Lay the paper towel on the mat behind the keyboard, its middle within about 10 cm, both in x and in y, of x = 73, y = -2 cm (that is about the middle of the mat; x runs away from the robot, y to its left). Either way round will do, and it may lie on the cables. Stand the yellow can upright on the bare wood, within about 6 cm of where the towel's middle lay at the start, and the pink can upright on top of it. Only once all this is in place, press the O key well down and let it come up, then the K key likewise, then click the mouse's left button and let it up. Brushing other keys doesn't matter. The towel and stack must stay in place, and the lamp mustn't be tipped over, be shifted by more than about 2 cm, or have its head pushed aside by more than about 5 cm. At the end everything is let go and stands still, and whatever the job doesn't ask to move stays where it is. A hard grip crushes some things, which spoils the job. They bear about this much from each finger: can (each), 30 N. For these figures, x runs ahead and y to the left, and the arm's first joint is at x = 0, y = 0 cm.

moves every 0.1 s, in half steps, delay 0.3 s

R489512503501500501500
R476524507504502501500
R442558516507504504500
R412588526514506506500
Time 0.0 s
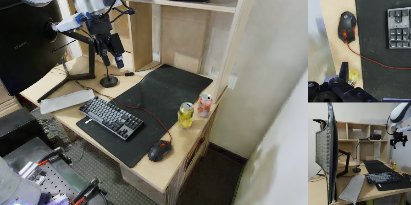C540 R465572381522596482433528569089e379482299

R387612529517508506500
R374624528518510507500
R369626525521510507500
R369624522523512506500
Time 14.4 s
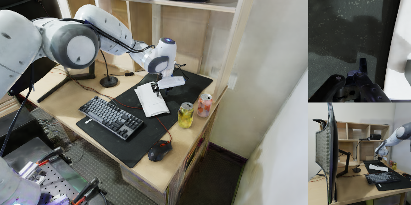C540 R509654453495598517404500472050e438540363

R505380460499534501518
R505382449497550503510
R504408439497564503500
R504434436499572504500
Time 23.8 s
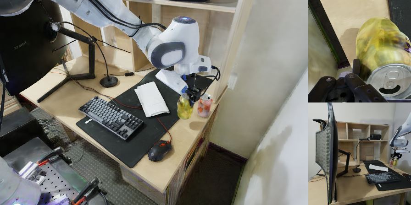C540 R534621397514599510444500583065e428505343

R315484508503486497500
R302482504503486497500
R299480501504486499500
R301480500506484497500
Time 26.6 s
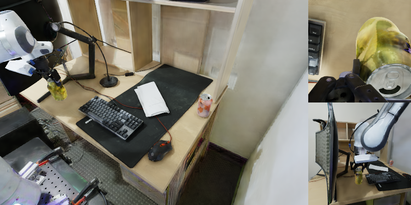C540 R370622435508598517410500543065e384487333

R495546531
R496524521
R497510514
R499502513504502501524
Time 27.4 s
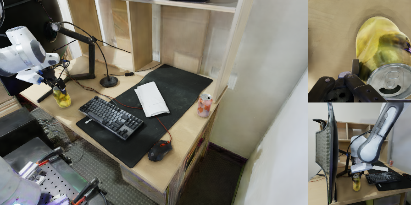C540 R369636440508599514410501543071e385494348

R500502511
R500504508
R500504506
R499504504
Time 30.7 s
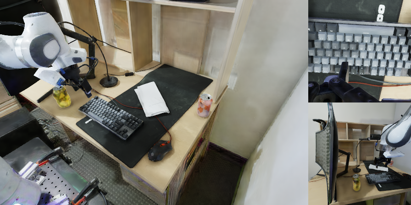C540 R421617406511598514418501558089e388482309

R678506513504496499500
R680506515
R683508515504496499500
R683508515
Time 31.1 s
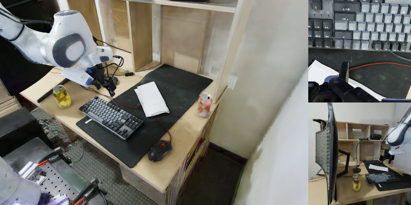C540 R448615405512598516419501558089e394483313

R683508515504498499500
R681508516
R680508515501496501500
R678508516503496503500
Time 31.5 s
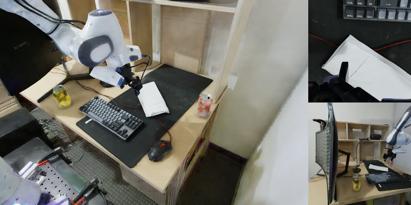C540 R475614406514597518419501559089e401486323

R680508517
R680508520504496504500
R678510524504496504500
R678510527507496504500
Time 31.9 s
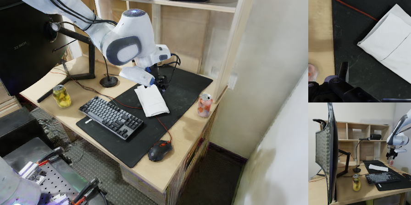C540 R503614406517597519420502560089e412491333

R677512529507494504500
R673512530507494504500
R670510530509494506500
R635510532509494506500
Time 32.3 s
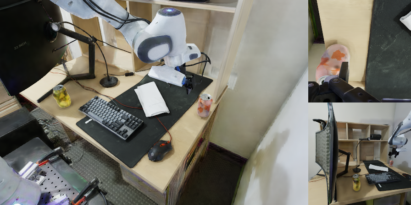C540 R530613405519596519420504560089e424501340

R603510532509494506500
R560510531509494506500
R527508530510494507500
R507504524510494507500
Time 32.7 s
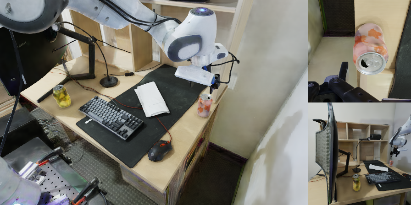C540 R554614406520596519420504560089e438514344

R497500520510494507500
R494498514509494508500
R492498511509494508500
R496500507506496506500
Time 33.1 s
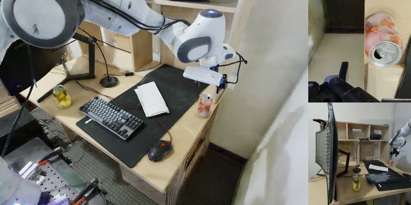C540 R560615408521596520420505560089e442521345

R497502503
R497504503
R497504503
hold
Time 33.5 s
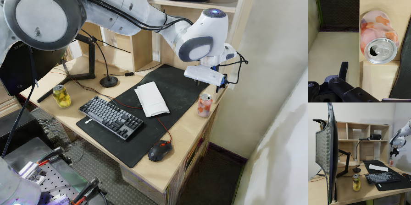C540 R559614409517596523419501559089e443521344

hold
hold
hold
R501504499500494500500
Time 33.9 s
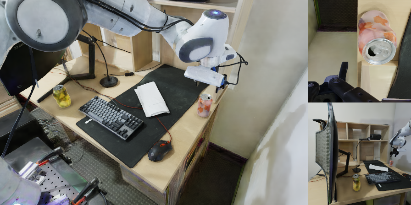C540 R559615410517596524419500558089e444522344

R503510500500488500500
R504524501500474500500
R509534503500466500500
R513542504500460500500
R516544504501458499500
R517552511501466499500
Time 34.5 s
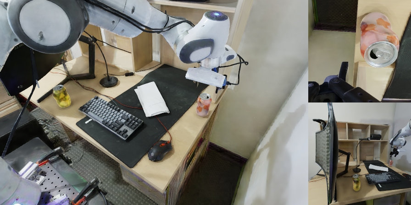C540 R559616410515596525414500552089e445523344

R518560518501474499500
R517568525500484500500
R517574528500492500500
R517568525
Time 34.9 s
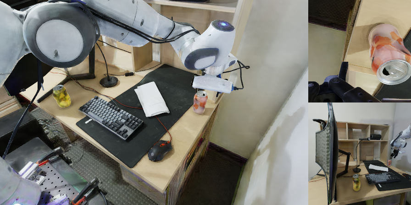C540 R560623410510596527406500534089e449529342

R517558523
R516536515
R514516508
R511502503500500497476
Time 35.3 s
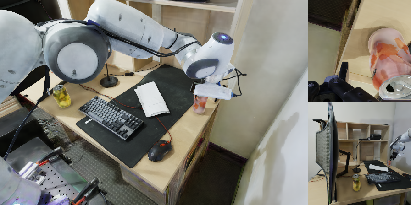C540 R561634413507596528404499530089e453537344

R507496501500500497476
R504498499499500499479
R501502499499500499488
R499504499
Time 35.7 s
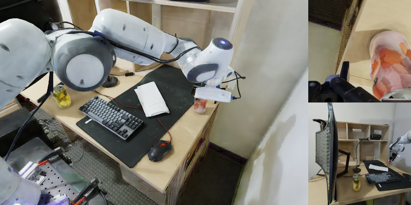C540 R562637415508596528404499529082e454542344

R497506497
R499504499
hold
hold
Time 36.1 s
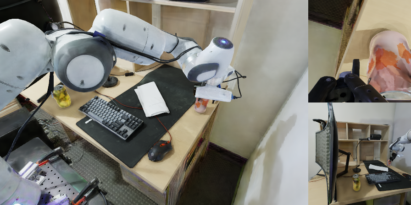C540 R563637415508595529404500529065e454542344

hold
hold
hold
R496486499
